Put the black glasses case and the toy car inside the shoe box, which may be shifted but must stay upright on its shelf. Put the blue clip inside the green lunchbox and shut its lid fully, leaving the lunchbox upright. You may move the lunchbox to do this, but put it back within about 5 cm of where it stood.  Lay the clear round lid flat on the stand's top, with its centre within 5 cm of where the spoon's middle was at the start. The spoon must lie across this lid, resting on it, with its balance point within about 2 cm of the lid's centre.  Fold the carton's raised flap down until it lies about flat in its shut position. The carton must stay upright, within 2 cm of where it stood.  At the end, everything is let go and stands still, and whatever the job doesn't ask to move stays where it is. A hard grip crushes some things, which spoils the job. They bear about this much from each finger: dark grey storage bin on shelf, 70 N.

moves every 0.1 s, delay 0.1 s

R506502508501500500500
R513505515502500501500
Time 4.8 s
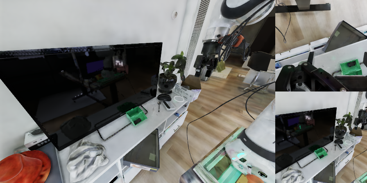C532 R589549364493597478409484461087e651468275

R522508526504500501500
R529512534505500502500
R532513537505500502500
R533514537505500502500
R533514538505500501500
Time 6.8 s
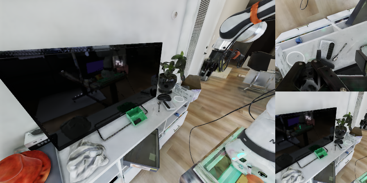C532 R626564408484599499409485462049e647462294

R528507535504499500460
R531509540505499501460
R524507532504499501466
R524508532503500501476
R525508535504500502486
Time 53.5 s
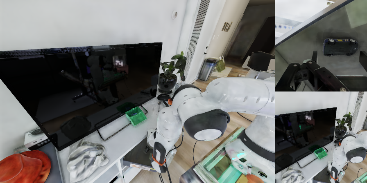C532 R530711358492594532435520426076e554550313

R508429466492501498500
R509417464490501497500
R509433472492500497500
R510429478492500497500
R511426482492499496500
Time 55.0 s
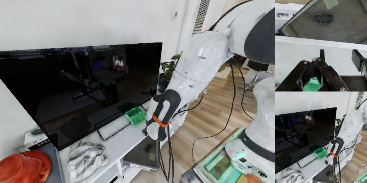C532 R522653357492599509428500430041e569494316

R470487525486500506500
R462488526485500507500
R466489522488499507500
R465489526493500506500e506505528
R464491528497500504500
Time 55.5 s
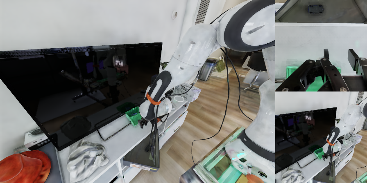C532 R514650366486599498426488434040e572493328

R460493530499500502500
R467497524
R467498528503501500500
R466498532506502499500
R463497535507503498500
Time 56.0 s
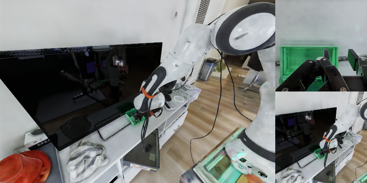C532 R503647376483599500424487436040e571496329

R468498528506502498500
R468498529506501497500
R471499529506501497500
R472499530506501497500
R475499528505501497500
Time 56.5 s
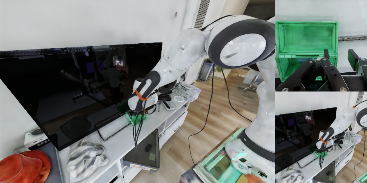C532 R493645385485598510421494439040e566502325

R479500524504501498500
R485501518502500498500
R488501515502500498500
R490501514502499497500
R490500513502499497500
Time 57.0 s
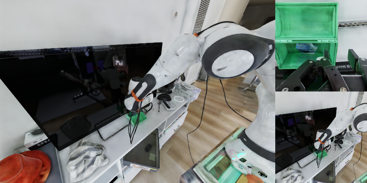C532 R488645391486598514420497440040e563506324

R490499513502499498500
R490499512502500498500
R491499513502500498500
R492500512502500497500
R494500510
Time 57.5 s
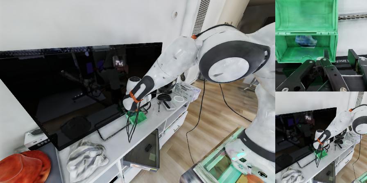C532 R485644393486598517419499441040e562509323

R496501507
R497501506
R498500505
R498500505
R499500504
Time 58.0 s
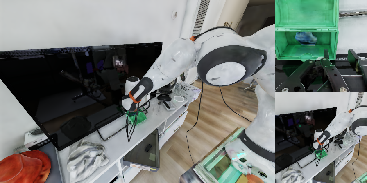C532 R484644395488598518419501441040e561510322

R499500502
hold
hold
hold
hold
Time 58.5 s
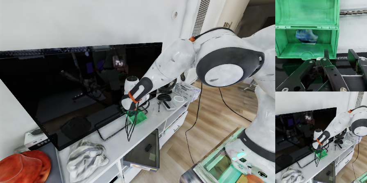C532 R484644395489598518420502441040e561511323

hold
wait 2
R500500498
R500510497
R499520496499501501500
R499528497
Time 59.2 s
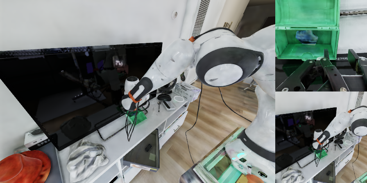C532 R484646394489598517419501441040e560512323

R498533500501502501500
R497533503
R496532504
R495522504
R494512504
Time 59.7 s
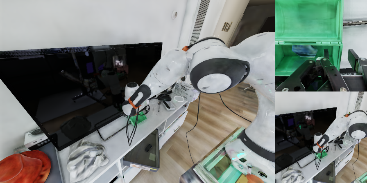C532 R485657393491598516419502441040e559518325

R494504504
R494500503
R496499502500501502460
R499500501500500501460
R500501500500500500463
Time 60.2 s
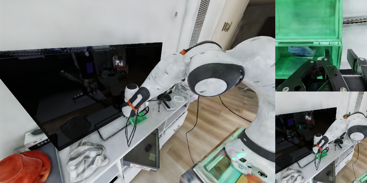C532 R483658394489598517418501443027e558521325

R501502500500499500473
R501501500500499500483
R501501500500499500493
R501501499500499500495
R501501499500499500495
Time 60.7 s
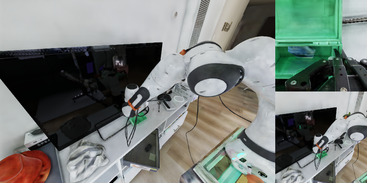C532 R483658395489598517418501443005e558521325

R501501499500499500495
hold
hold
hold
hold
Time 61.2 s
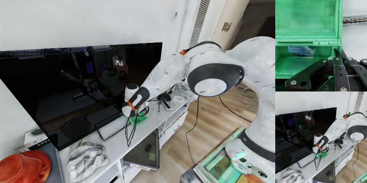C532 R483658395488598517418501442005e558520325

R501492499
R501482499
R507476489500497500495
R514470478500493499495
R522473464500490499495
R528478454500488498496
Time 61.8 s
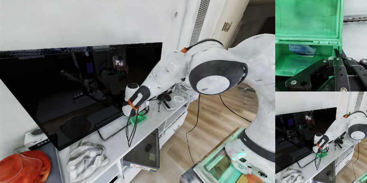C532 R484655392486597518422501438004e559517324

R529482456500489498496
R533484455499489497496
R536486451498488497496
R534488456498490497496
R535487456499489497496
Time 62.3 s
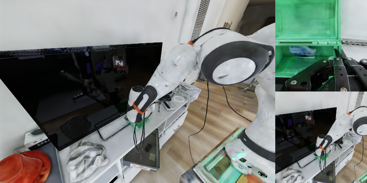C532 R491654377484597517433502426004e562508320

R535487455500488497496
R531486461500489497496
R531486460500488497496
R529486462500488498496
R527485466500489498496
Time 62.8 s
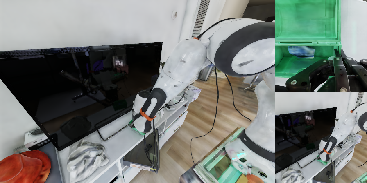C532 R499654364484598515443503418004e564503318

R522485475500492499496
R518488481500493499496
R515491486500494499496
R513494488500494499496
R512494490500495499496
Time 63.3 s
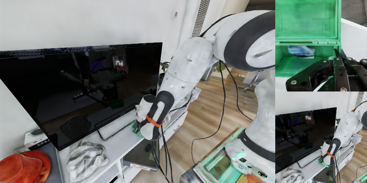C532 R504655356483598514450504413004e565500317

R509495494500496499496
R507497497
R505499499
R505501500
R505503501
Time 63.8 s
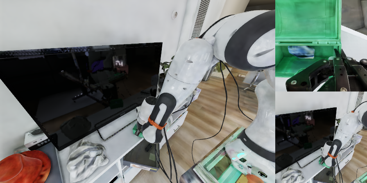C532 R506657354483598514453504412004e565500317

R504502501
R504501501
R504501501
R504501501
R504501501
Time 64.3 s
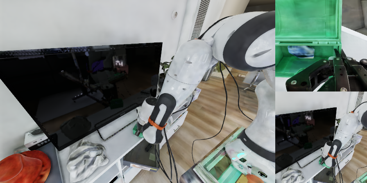C532 R506657354483598514453504412004e565501317

R504501501
R504500501
R503500500
R503500500
R502500499
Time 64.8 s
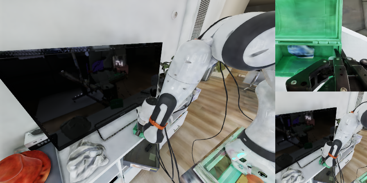C532 R506657354483598514455505411004e565501318

R502500499
R502500499499502500528
R502500499499501500528
R502499499499501500527
R498498499500500500517
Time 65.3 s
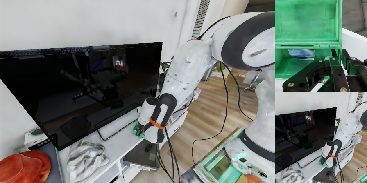C532 R508658354484598513453504412028e565501318

R495496499500499501507
R495496499
R495496499
R495496500
R496496501
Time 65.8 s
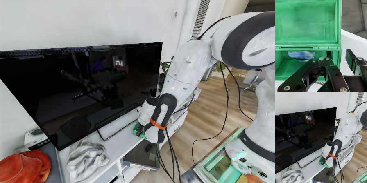C532 R507658353484598513453504412032e565501319

R497497501
R498499501
hold
R500490500497500496500
R501480499494500492500
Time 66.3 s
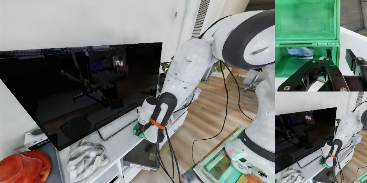C532 R506657353484598513453503412032e566499318

R501472495491500486500
R499466491490500481500
R498472487493501477500
R498481486496502475500
R498492486499502474538
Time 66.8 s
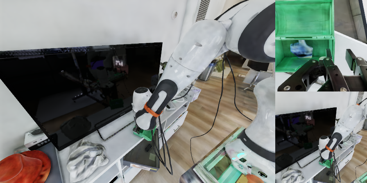C532 R507646350510600499455504411033e567495313

R498500488500502473538
R497506492501501472535
R496510495502501472526
R495513497503501471516
R494514497503501471507
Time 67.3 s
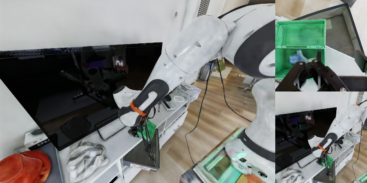C532 R508643345540592496458514411070e563503309

R493516497505500473500
R493518497506500475500
R494519499514499483500
R495519499521498491500
R498517498526497496500
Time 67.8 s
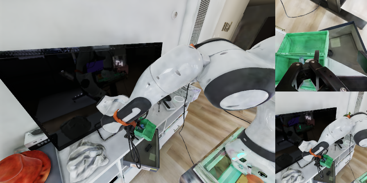C532 R508646344562578502464531412070e556519306

R500512495529496498500
R500511494530495501500
R503513496530495502500
R507514498530495502500
R509515501530495502500
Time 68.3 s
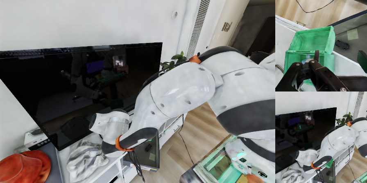C532 R508649341562572531468559426070e555524293

R510516502530495502500
R509516503530495503500e505527461
R509517503531495503500e506532463
R509517503530494503500
R508515504530494503500
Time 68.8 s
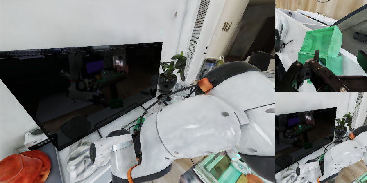C532 R512653341559557557471581449070e557532280

R507513504530494503500
R505511503531494503500
R503510502531494502500
R501511501531494502500
R500512501531494502500
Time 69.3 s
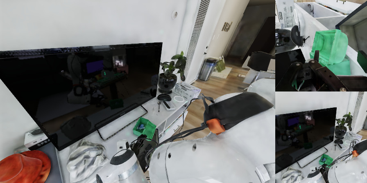C532 R517657342555535576472593478070e560545271

R497510501524494502500e507549499
R496510500521494502500e506546505
R498510499520495503500
R499510497518497503500
R500512497519497503500
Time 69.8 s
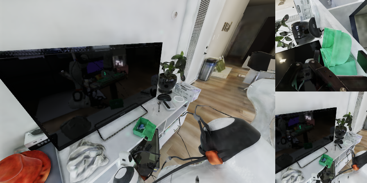C532 R518658342550513586471596502070e563560270

R501514498520496502500e505553527
R499513499515496502500e504542526
R499515499509498502500
R499511499504500503500
R498507497
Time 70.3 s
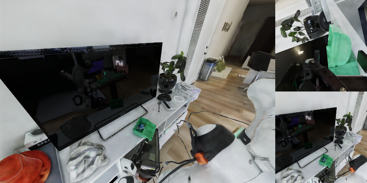C532 R519660343546499589470594516070e564570274

R500506495
R501506494
R502506495
R502506498
R502504500
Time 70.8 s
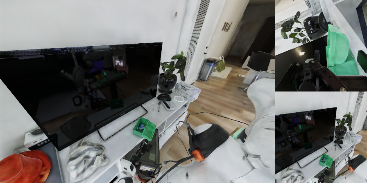C532 R518662341547499588469593517070e564572276

R501502501
hold
R499498501
R499498500
R500498500
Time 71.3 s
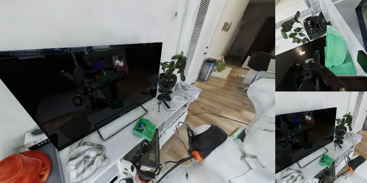C532 R518662342547499588469593518070e564574276

R500498500
R500498500
R500498500
R500498500
R500498500
R500498500
R500498500
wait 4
R502499500
R505499506
R507499511
R510499519
R511500524
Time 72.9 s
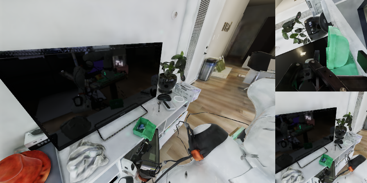C532 R520661344548498588470594518070e563572276

R511500525e489477505
R511500523e489477507
R508503514
R505504506497500502500
R502504501497500502460
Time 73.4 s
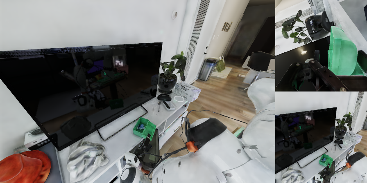C532 R524660352547497588471594519068e561567277

R500504498498499503460
R500505499498499503460
R499505500499499503460
R500503501499499502460
R500501501500500501460
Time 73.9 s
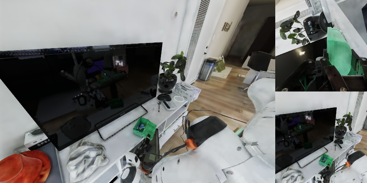C532 R524661351546499589469594517040e561565277

R500500501500500501460
R500500501500500500460
hold
hold
hold
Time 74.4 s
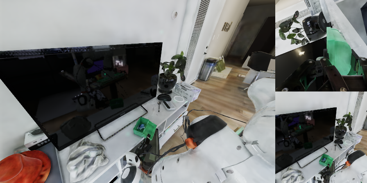C532 R524661352546499589469594517040e560565277

hold
R501497499496500492490
R503494498492500485490
R504491497489501478490
R504488497487501475490
R504486497486501473490e492478508
R504485498485501472490e491476509
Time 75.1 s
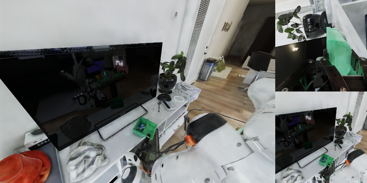C532 R525659351546499589490599506040e559561278

R505485498485501472490
R505484499485502472490
R504484499485502472490
R504485499486501472490
R503485500486501471490
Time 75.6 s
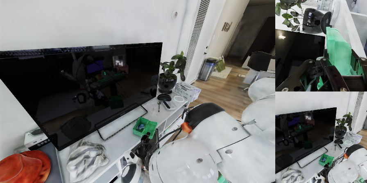C532 R525654350546500589526596486040e557553281

R503485500486501471490
R502485501486501471490
R501486501486501472490
R500486502486502472490e495488513
R499486502486502472490e496489513
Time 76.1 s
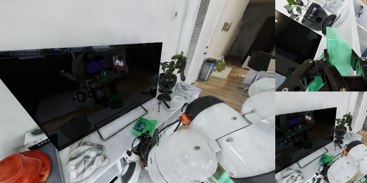C532 R525650350545500589553580473040e556549283

R498487503486502472490
R498487504486502472490
R497488504487502471490
R497489505487501471490
R497490505487501471490
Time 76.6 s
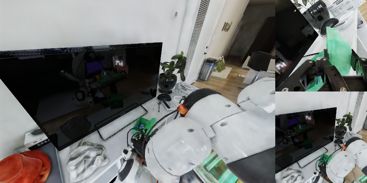C532 R523646351545501589577550460040e554545287

R496490505487501472490
R495491506487502472490
R495491506487502472490
R494492506487502471490
R493493507487502471490
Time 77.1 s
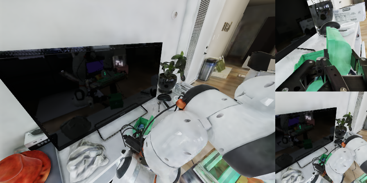C532 R520644353545501589588518456040e554543289

R492494507487502471490
R491495507487502472490
R491497507488503472490
R491498507488503472490
R490499507488503472490
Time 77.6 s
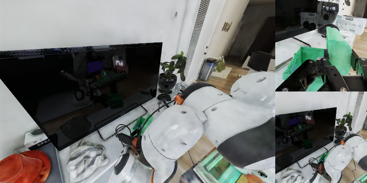C532 R516642355545502589587477457040e553543292

R490500507488502471490
R490502507489502471490
R491505507489502471490
R494506505493502478490
R495507505494502480490
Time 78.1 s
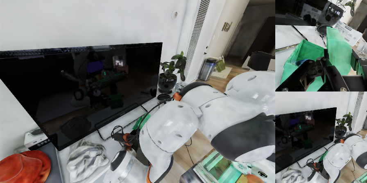C532 R513641357545503589576446463040e553544295

R494508505493502479490
R495507505494502481490
R494508505494502480490
R494508505493502478490
R495508505494502480490
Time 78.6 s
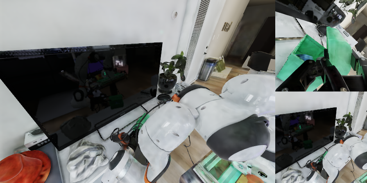C532 R510642358545503589564429470040e553547296

R498508504496502486490
R500507503499502491490
R501505502501502493490
R501504501501502495490
R501504501501502495490
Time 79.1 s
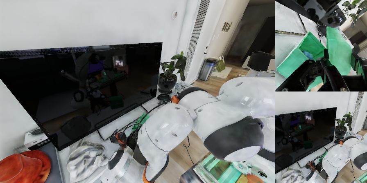C532 R510643358545503589557422473040e553550297

R501504501501502496490
R501504501502502497490
R499503501
R497501501
R496499500
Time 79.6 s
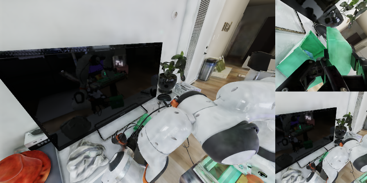C532 R511645359547499588553420471040e553553297

R496497500
R498497500
R500498499
R502499499
R502500498
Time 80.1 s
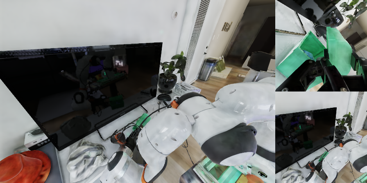C532 R509644359547500588554421471040e554555297

R502499499
R502499499
hold
hold
hold
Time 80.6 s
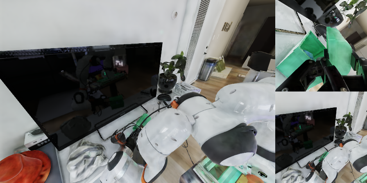C532 R510644359548500588554421471040e554555297

hold
hold
hold
R500499500499500500514
R500499500499500500512
R499499500499500500512
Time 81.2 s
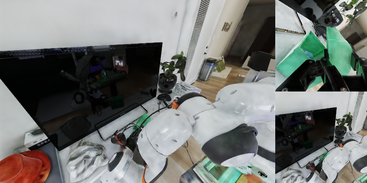C532 R510644359547499588553421471045e554554297

R499499500499500500507
hold
hold
hold
R500502500
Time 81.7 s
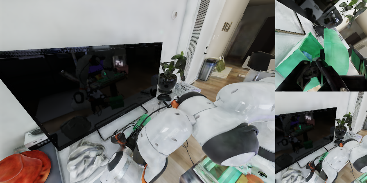C532 R510643359547499588553421471052e554554297

R500502500
R500502500
hold
R496500492
R492499483499500498500
R489496479496501501500
